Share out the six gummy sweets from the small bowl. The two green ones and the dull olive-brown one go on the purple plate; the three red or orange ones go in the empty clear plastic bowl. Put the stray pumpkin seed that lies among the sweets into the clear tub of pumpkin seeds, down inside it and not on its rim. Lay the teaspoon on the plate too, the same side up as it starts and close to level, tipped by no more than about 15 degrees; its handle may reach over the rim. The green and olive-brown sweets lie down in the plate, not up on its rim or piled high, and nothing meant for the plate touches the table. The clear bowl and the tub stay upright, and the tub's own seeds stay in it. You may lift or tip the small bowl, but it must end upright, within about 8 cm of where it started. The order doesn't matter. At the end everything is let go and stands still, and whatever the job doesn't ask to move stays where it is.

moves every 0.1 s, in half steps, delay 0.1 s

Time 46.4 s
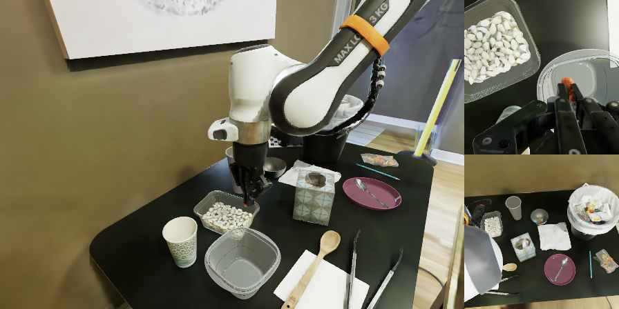C528 R512591364499600498557499418009e609459349

R490596400502514496491
R492636445504510498491
R495652485504506500491
R497654508
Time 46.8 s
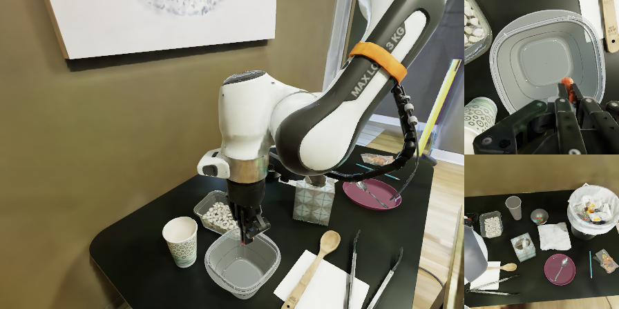C528 R511606345501600498551497414009e601465346

R492626515
R486598515
R483568512
R481548510506500503491
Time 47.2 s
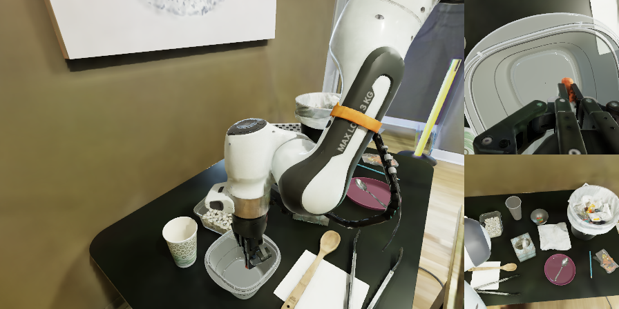C528 R512622346502600497550496414009e593473350

R483532508506500503491
R485524510506500503491
R487518511506498505491
R489516511506498505491
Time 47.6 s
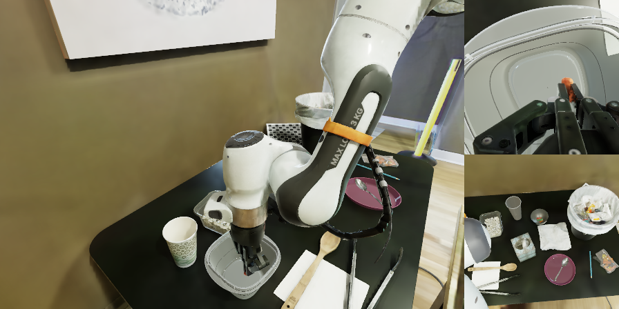C528 R511627345502600496550496413009e589477351

R491514511506498503491
R491512511506500503491
R491508509506500503514
R491506509506500503509
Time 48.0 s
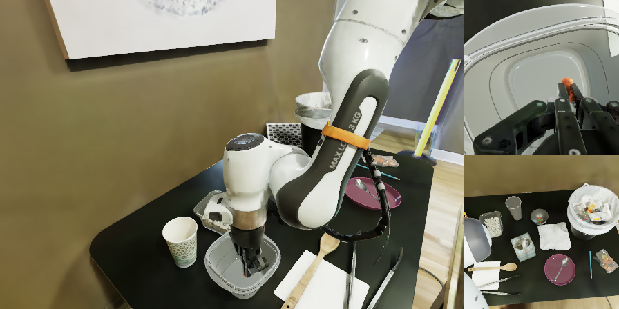C528 R511628346502600496550496413009e589478351

R491504509506498503509
R491504509506498503500
R493504507
R495504506
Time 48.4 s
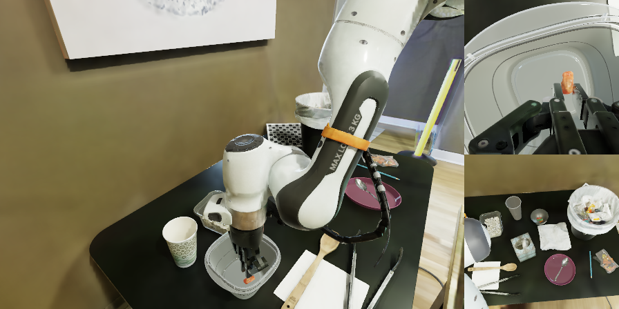C528 R510628346501600498550498414018e588478351

R498502504
hold
hold
hold
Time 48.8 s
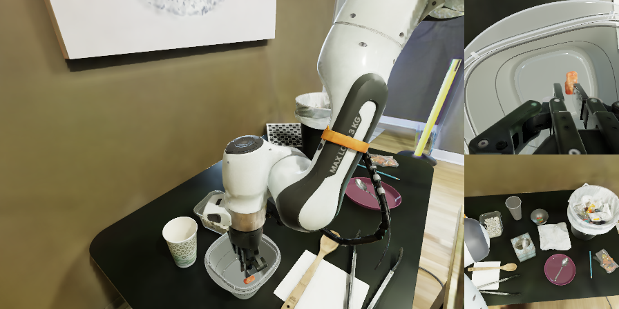C528 R510629347501600499551499414018e588478350

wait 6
R502486498
R502470498
R502428498
R504386498
R512356503
R523340506
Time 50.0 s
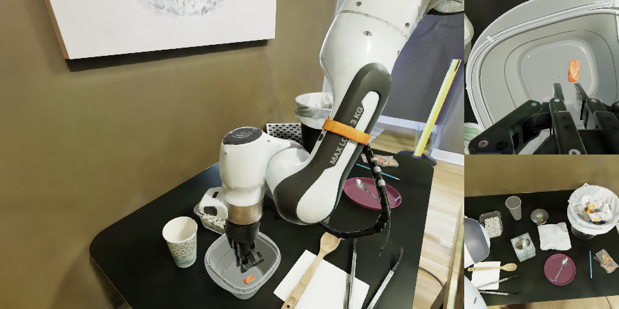C528 R506622347498600499550500413018e591475350

R546350545498494498500
R562366581498488500500
R579400627498484502500
R588426656496482502500
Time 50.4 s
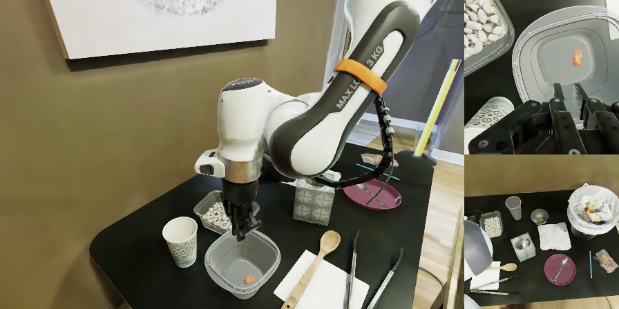C528 R507600358495600500552502415018e603464350

R591450668496480502506
R585464668496480504506
R580474661495478506500
R572480656493478507500
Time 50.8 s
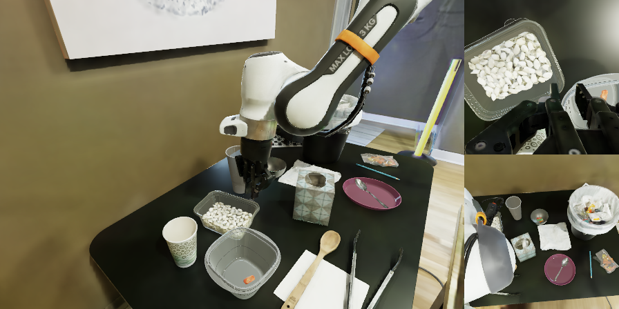C528 R518594388493600500559504419024e613460356

R564484658495476510500
R554486660495476512500
R545496664495478512500
R539506665493478511500
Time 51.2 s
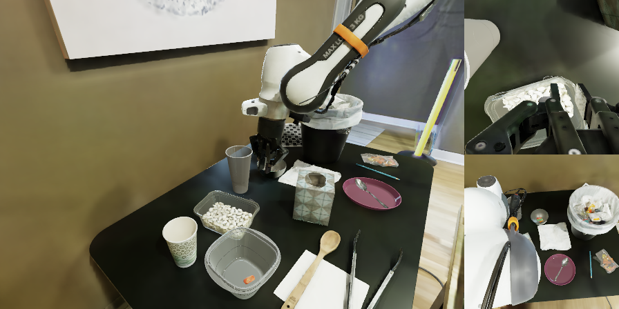C528 R528592411489599500565507425024e619461362

R535518667491478511500
R535526669491476513500
R531540668491478513500
R529552666491478513500
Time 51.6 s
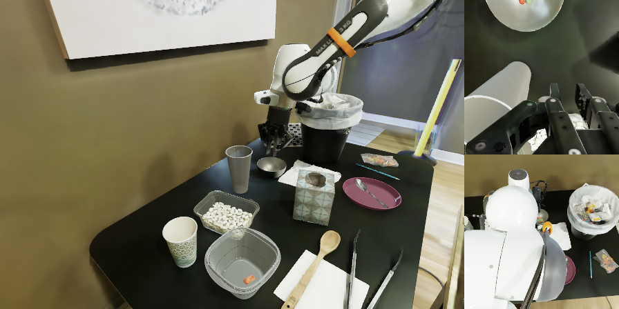C528 R536594438485599499572511431024e623467374

R519572643491480511500
R513588624491482511500
R501594583493486509500
R493594550493488507500
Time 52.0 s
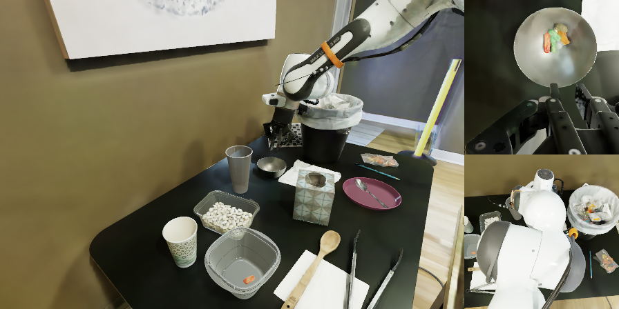C528 R543603460480598497576513436024e626480386

R488576523494492503500
R485558512498494502500
R485536508500494502500
R487524507500494502500
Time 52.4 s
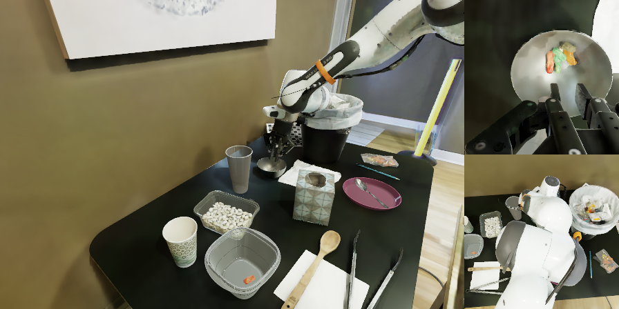C528 R543616464479598493577512437024e625490393

R489516507
R491512507
R491508507
R491506505
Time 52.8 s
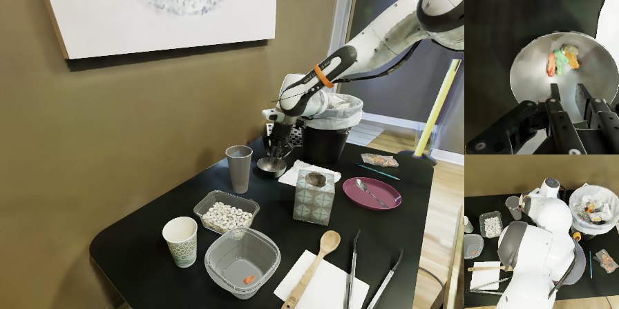C528 R542618464479597493577512438024e624492394

R493504505
R493502505
R493502505
R493502505
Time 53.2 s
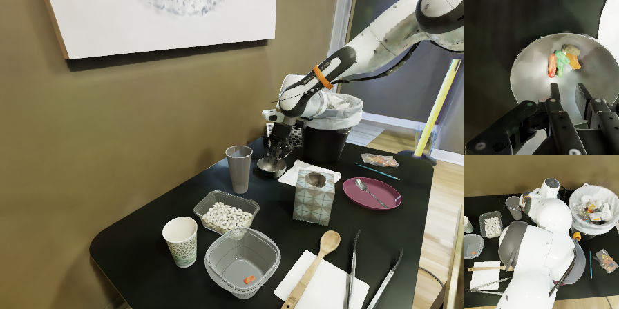C528 R542619464479597493577512438024e624493394

R496502504
hold
hold
hold
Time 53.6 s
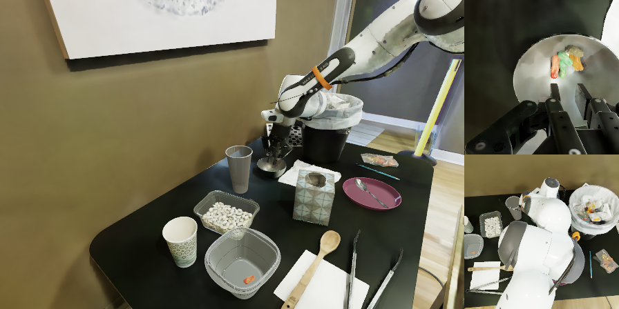C528 R542619465479597493579513440024e624494394

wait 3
R496512496
R492526495
R486544495
R482558496
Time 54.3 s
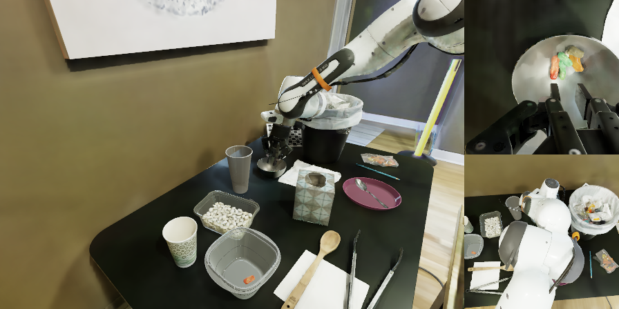C528 R541621464479597493579513440024e623495394

R482558500
R482554502
R485542506
R487530507
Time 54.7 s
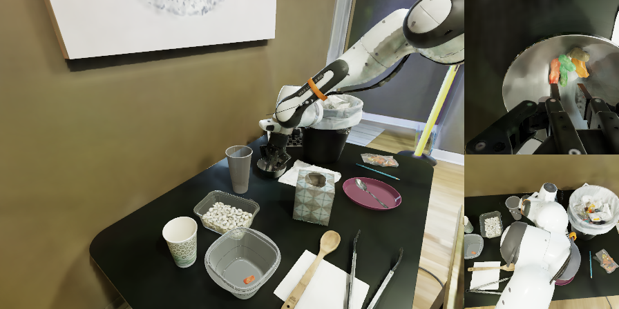C528 R540629463479597492579512440024e621500396

R491522509
R493516507
R493512507
R495510506
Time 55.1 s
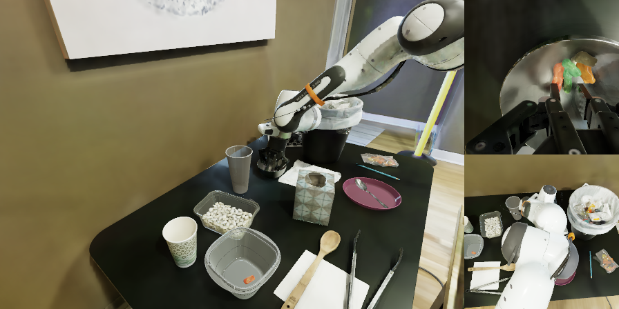C528 R539633463479597492578512439024e620503396

R495508506
R497508506
R497508506
R498508504
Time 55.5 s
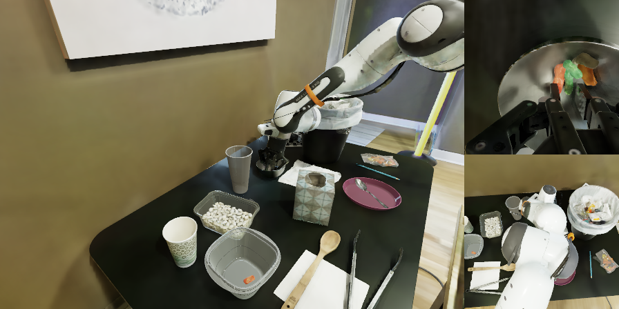C528 R538633463478597492578512439024e620504396

R498508504
R498508504
R500508504
R500508502
R502508502
R502506500
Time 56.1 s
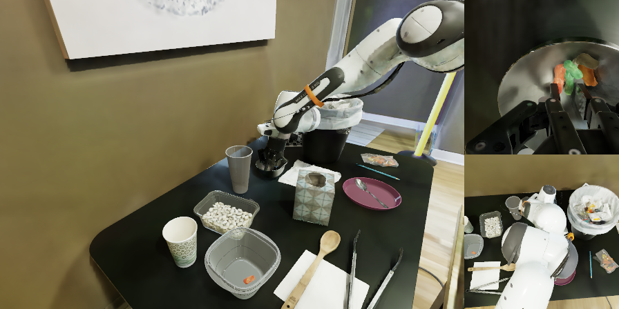C528 R538633464478597493578513439024e619504396

R502506500
R502506500
R502506498
R502506498
R502506498
R502506498500500500495
R502506498498500500495
R504506498
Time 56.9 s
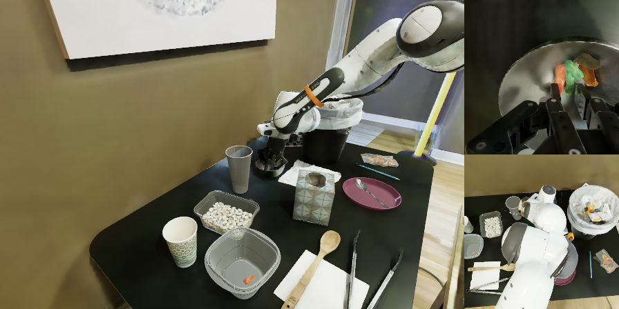C528 R537633464478597493579514440021e619504396

R506508497
R507508495
R507508495
R507506495
R507506495
R507506495
R507508495
R507508495
R507508495
R507508495
R507508495
R507508495498500500480
R507508495498500500480
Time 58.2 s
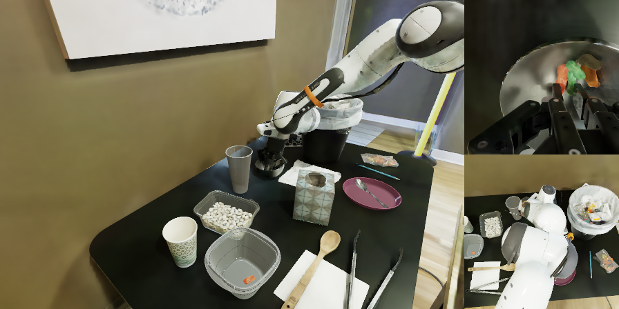C528 R537633464478597494579514440018e619505396

R507508495496500498483
R509510491496500498493
R511510489
R511508489
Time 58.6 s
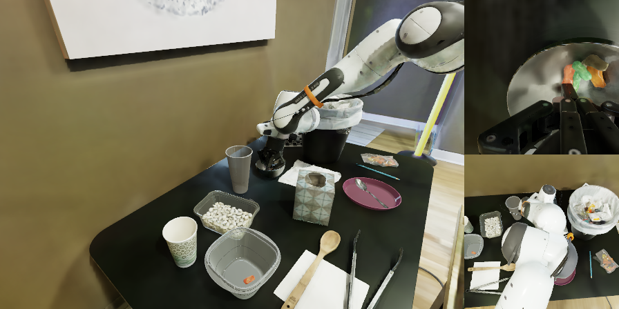C528 R537633465477597494578515440000e619505396

R511508489
R511508489
R511508489
R511508489
R511508489
R511508489
R511508489
R511508489
R511508489
R511508489
R511508489
R511508489
R511508489
R511508489
R511508489
R511508489
R511508489
R511508489
R513500491
R515490492
R519470492496500498523
R525450495496500498523
R527440495496500498521
R527430491496500498511
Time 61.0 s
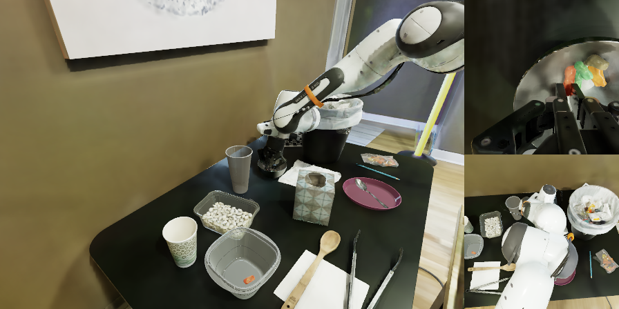C528 R537632466477597495578515439017e619504396

R524430486
R518432480494498497500
R517440476494498497500
R515446473494498497500
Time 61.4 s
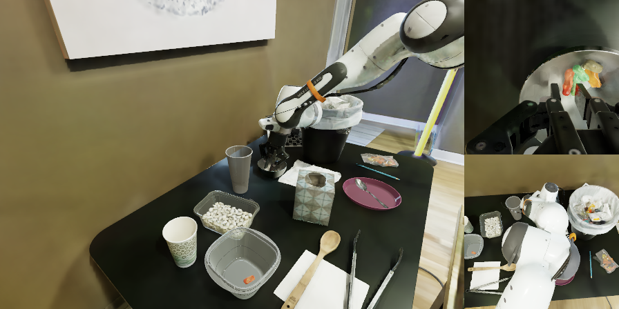C528 R539628468477597495578515439023e621502396

R513452473494498499500
R513454475494498499500
R513456475494498499500
R512458477494498499500
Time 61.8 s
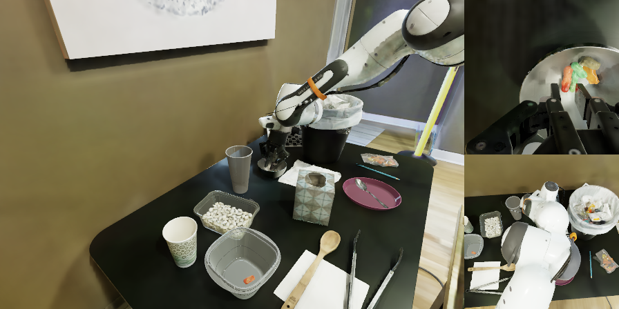C528 R539627468478597495578515439023e621500396

R511460475494498499500
R511460475494498499500
R511460475
R510462481
R509470487
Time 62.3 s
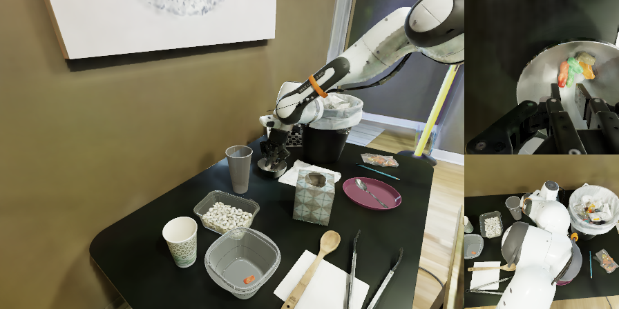C528 R540624466478597493578514439023e622498396

R505482490
R501494494
R496502496
R496506500
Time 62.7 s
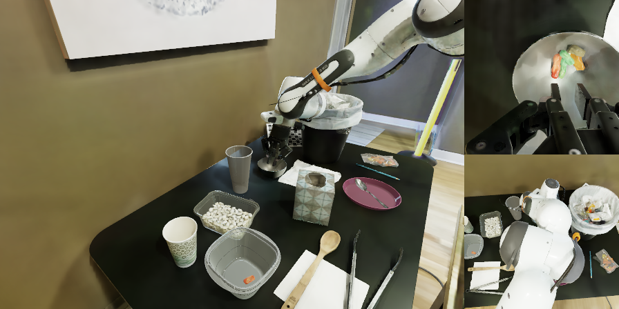C528 R541621464479597492579513440023e624495395

R496506504
R495504508
R495504508
R495504508
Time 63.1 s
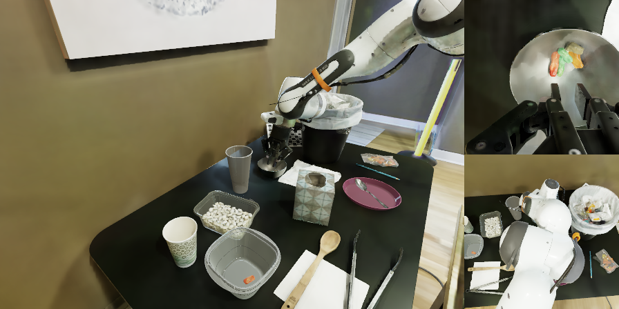C528 R541621464478597492579512439023e624495395

R495504508
R495504508
R495504508
R493514509500506500500
R491524511498512500500
R491536513498516500500
R489544513496520500500
R487544511498516500500
R485540508498514500500
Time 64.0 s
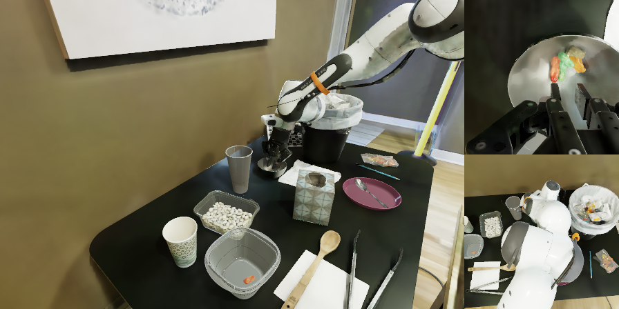C528 R541626464477597491575511435023e623498396

R485532508500510498500
R487526509500508498500
R487520509502506498500
R489516509
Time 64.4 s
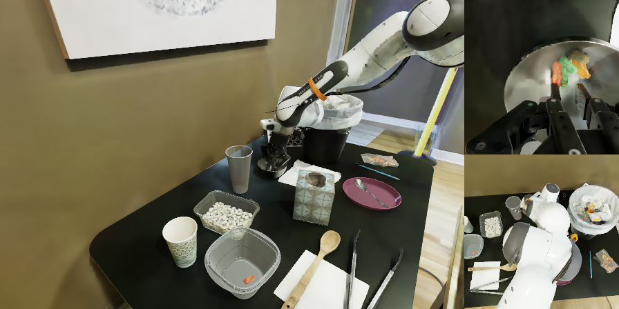C528 R540629464477597490574511433023e622501396

R491514509
R493514507
R495512508
R495510508
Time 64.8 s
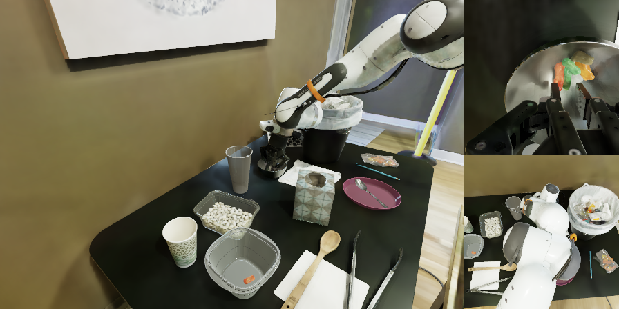C528 R539631464477597491574511433023e621503397

R495508508
R495506508
R495506508
R495506508
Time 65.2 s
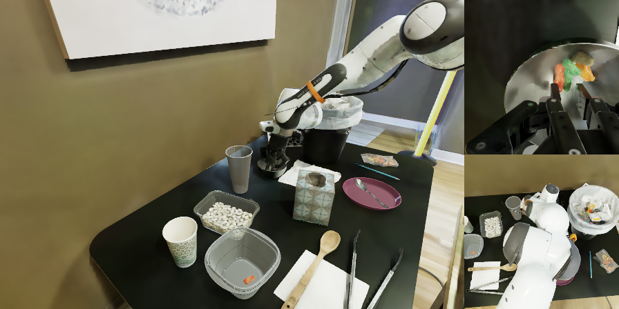C528 R539631464477597491573511433023e621503397

R495506506
R498504504
R500504502
hold
